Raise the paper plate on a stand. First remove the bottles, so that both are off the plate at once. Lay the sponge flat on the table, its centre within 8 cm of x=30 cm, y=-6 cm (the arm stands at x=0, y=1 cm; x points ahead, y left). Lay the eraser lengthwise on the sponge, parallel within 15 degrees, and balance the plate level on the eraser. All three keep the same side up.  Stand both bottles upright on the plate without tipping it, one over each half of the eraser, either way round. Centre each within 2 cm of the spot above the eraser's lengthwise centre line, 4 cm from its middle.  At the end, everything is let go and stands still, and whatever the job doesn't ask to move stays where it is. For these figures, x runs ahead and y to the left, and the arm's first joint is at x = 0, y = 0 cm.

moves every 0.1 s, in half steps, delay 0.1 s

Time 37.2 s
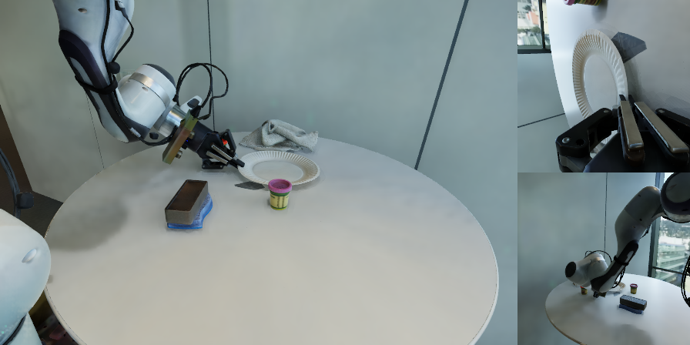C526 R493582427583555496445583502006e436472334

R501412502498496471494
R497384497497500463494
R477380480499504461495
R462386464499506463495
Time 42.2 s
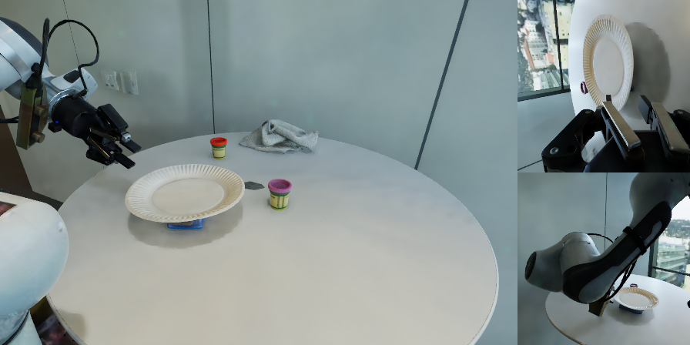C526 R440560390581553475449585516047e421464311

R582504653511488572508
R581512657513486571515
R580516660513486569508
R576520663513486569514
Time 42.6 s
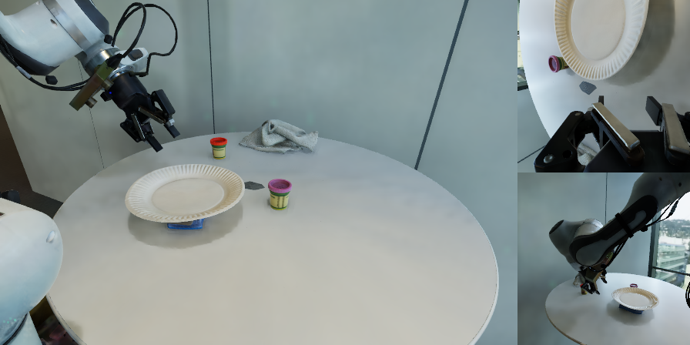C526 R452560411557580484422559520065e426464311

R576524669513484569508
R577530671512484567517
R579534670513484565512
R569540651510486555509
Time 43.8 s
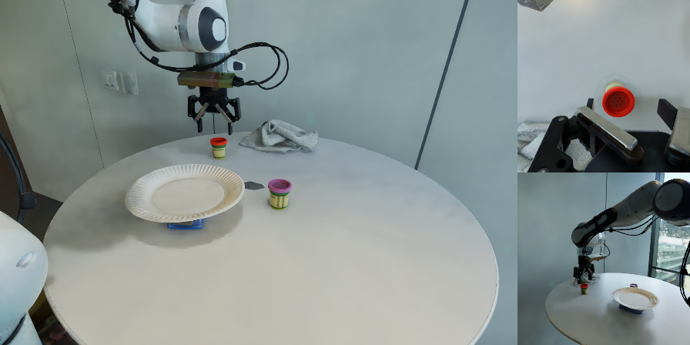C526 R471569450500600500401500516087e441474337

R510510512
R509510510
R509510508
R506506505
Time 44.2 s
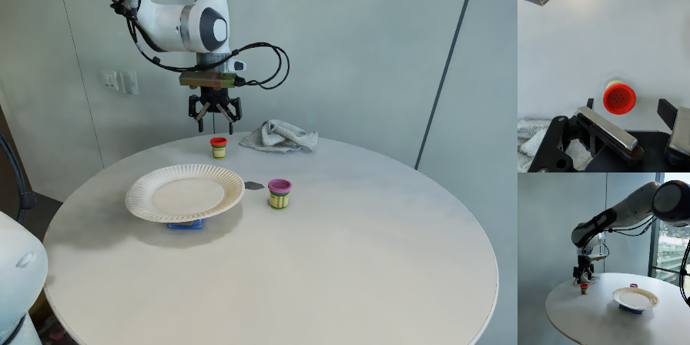C526 R472570451500600500401500515087e442475338

hold
hold
R498496499
R497496497
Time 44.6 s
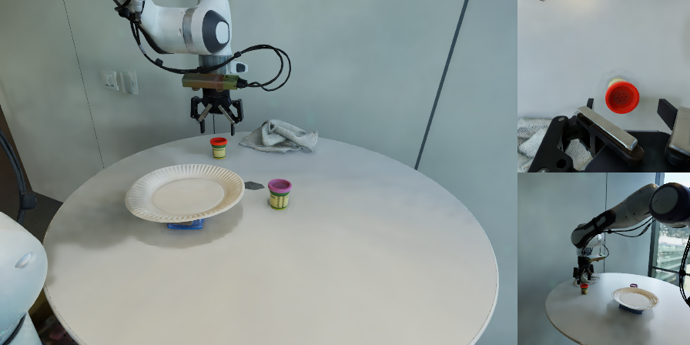C526 R473571452500600500401500514087e442476339

R496498495
R496498495
R496498495
R496498495
R498498494
R498498494
R498498494
R498498494
R499498496
R499498496
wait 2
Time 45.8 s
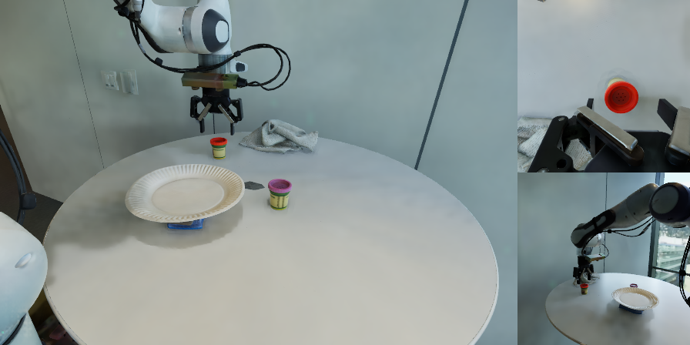C526 R472570452500600499401500514087e442475339

hold
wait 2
R502512499
R504520501
R505534503
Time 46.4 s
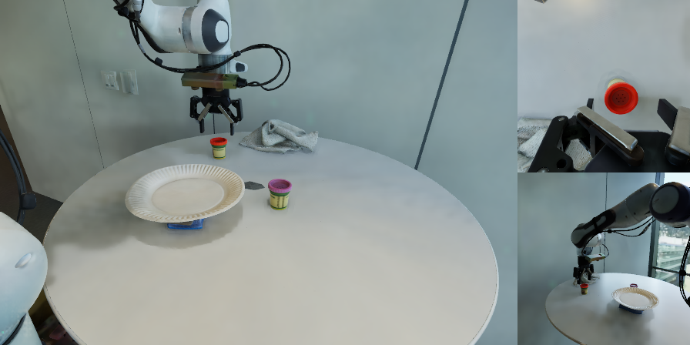C526 R472570451500600499401500514087e442475339

R508548506
R509552510
R511552515
R512540517504500499460
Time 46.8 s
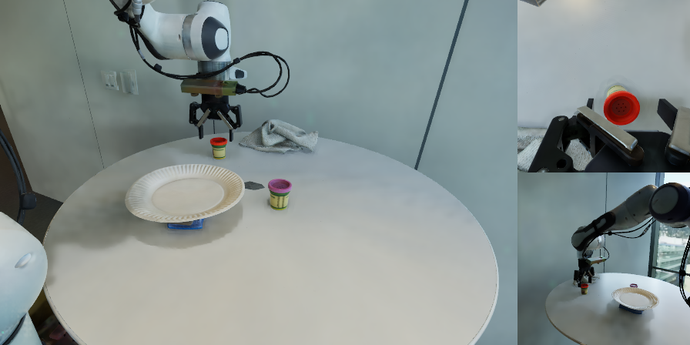C526 R472575450499600497401500514087e442476339

R512528519506500498460
R512516519505500496460
R512512517505500496460
R512510517505500496460
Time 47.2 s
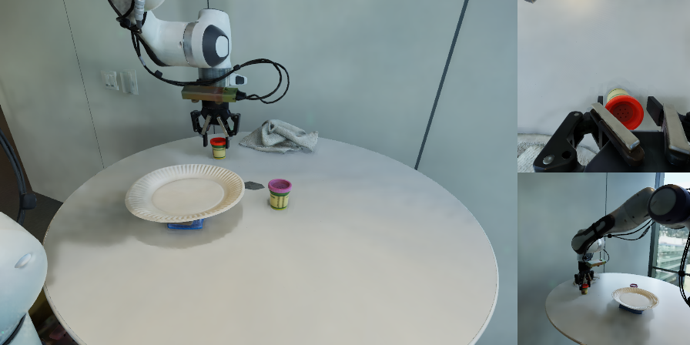C526 R472578450499600497401499514058e443476340

R512510517505500496460
R510482512503500497460
R509454503501500498460
R506428473501500498460
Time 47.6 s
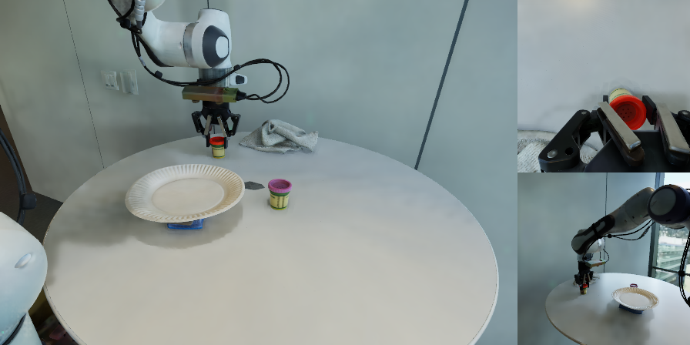C526 R472578451499600499401500514050e443476340

R503404443
R497400388498498499490
R492408344
R486426310496494501490
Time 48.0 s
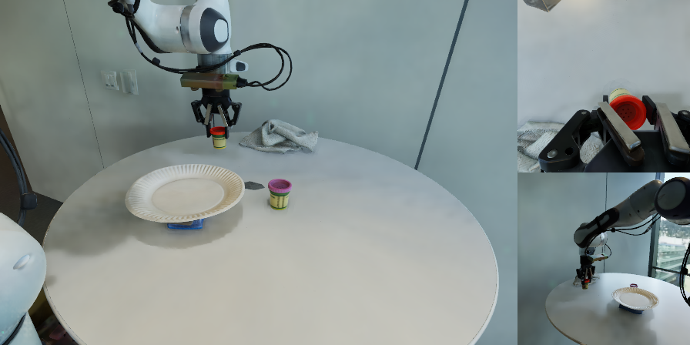C526 R473568446501600501401501514050e441472333

R479442291497494503490
R474452284499494502490
R472458285499494502490
R471458287501494502490
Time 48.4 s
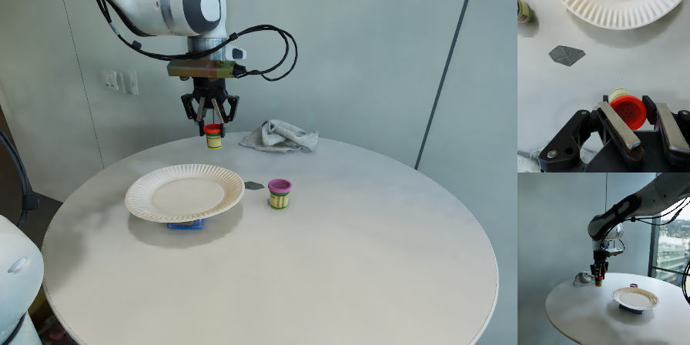C526 R473560425501600499401501513050e435465315

R470458292501494504490
R471460295501494504490
R473462299503494503490
R475474320503494503490
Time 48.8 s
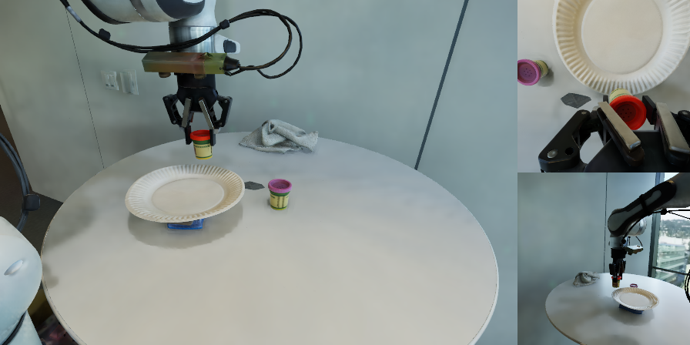C526 R471555393501600498401501511050e424464287

R477486340504494501490
R481510370
R486530391
R492538425
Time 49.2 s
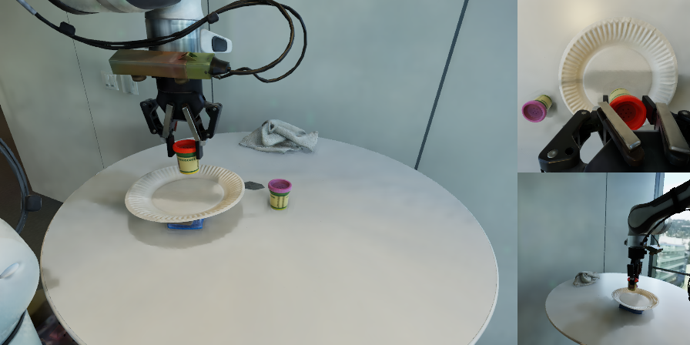C526 R468554372499600500401499510050e415469267

R498538451
R505522475
R509508489
R513498494
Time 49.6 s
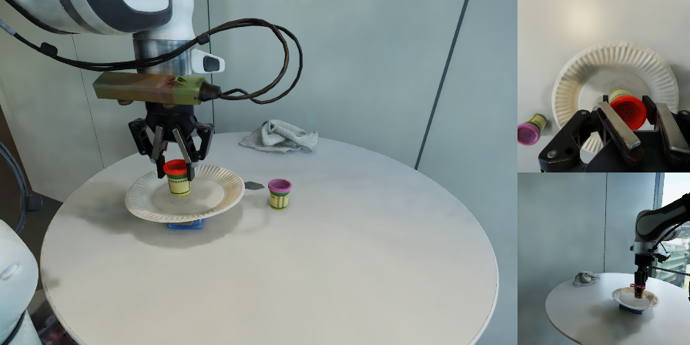C526 R466561365498600499400498510050e412473261

R513492496
R514490498
R513490496
R511490497
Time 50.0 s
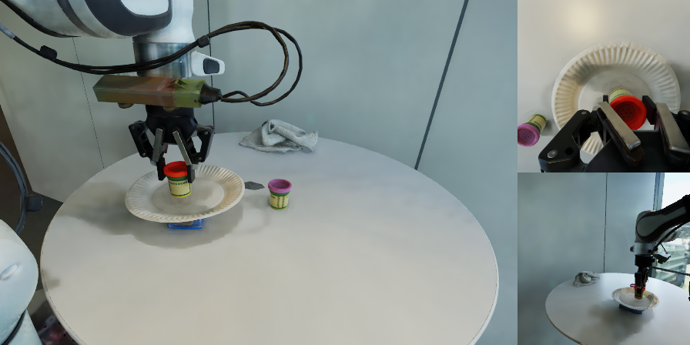C526 R467561365499600499400499509050e412473261

R508492498
R504494499
hold
hold
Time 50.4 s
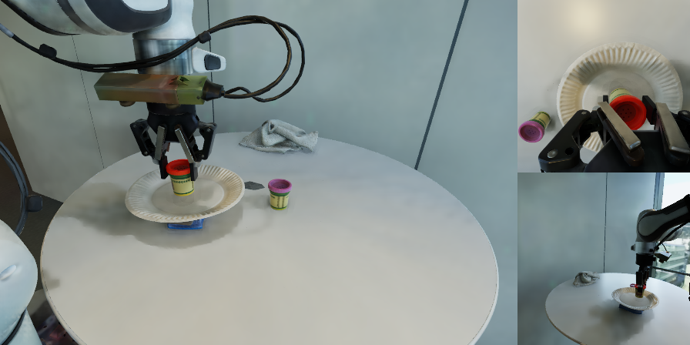C526 R468560364500600500400500508050e411473260

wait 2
R498516494
R498532486
R498542486
R499544490
R500532494500500500520
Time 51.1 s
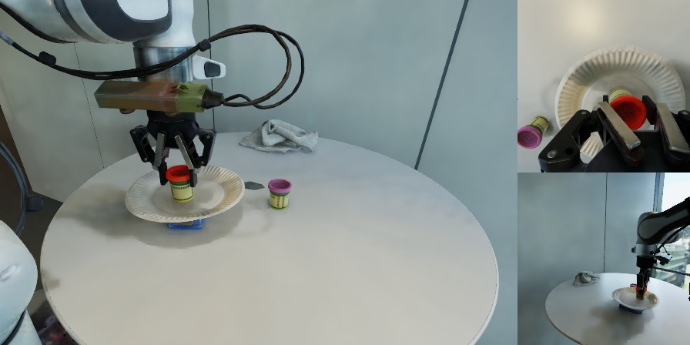C526 R468563363500600500400500508050e411474260

R501518498500500500520
R502510501500500500520
R502506501502500499513
R501478502
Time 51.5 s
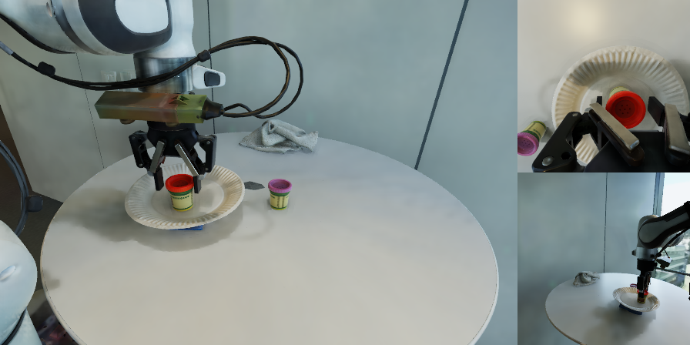C526 R467566362500600499400500508068e411474259

R501450502
R510432505
R519424507
R557444522496502501500
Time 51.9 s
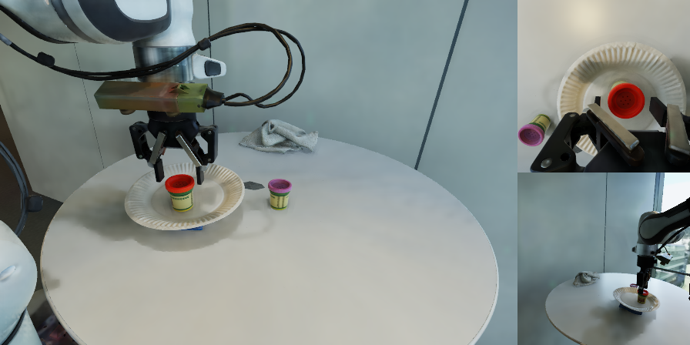C526 R469561364501600502400501508070e411474259

R591470539495504504500
R628504555493506504509
R654530574491506505509
R668552587491506505513
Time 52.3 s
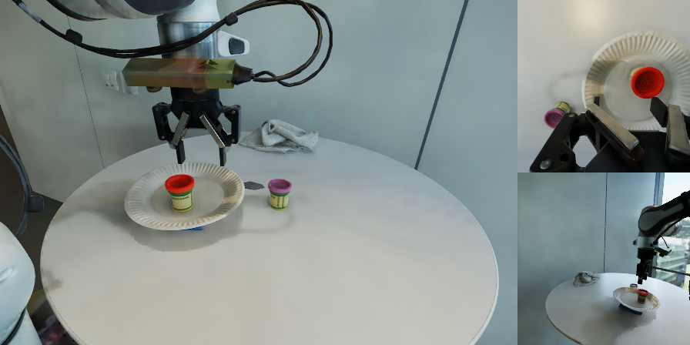C526 R481555367502600504401502510076e415470266

R673562594489506505506
R654566587491504505507
R636564582490504503500
R593558566495502504500
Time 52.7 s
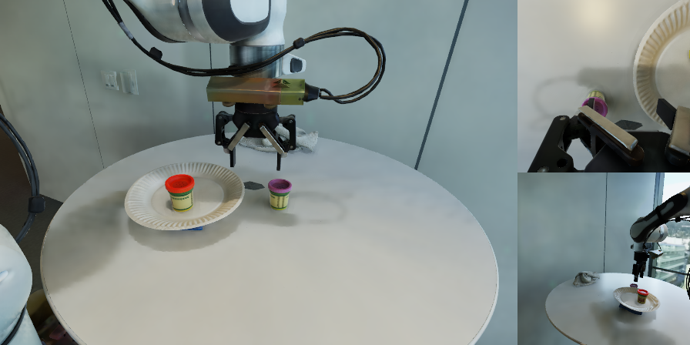C526 R504563377502600502401502513086e428463287

R558548553
R526530538
R508514527
R500502521
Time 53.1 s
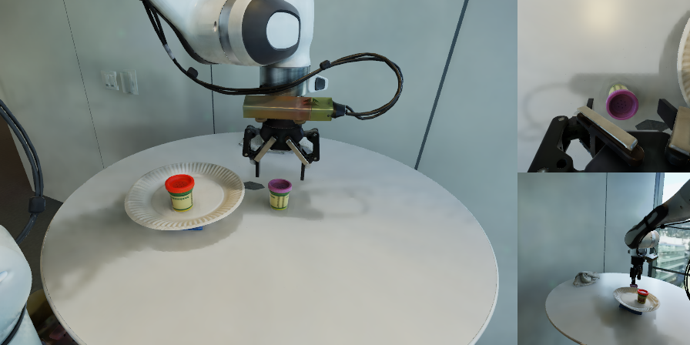C526 R514570382502600498401502513087e436463300

R495498518
R495500518
R496502514
R497504509
